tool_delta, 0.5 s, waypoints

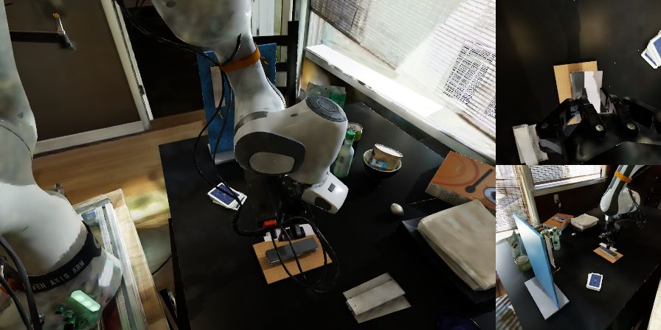R 66 543 390, -15 99 6, -22 -9 97, 30. Camera 626, -2 65 76, 100 2 0

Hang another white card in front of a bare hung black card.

R504626423454541543470
